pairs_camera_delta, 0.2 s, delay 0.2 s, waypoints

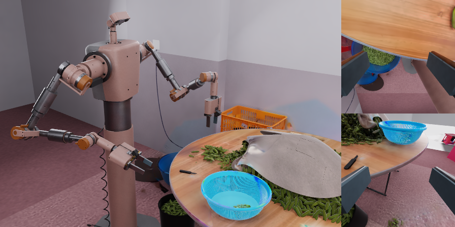R -113 245 1550, 87 45 -20, -35 29 -89, 78. L 251 59 2075, -2 95 30, -59 23 -77, 78. Camera 859, 0 -94 -34

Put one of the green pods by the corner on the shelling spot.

R: position x=-1 y=+2 z=+2 | L: position x=-40 y=+60 z=-100 rotation rx=+0.8 ry=+6.2 rz=+1.9
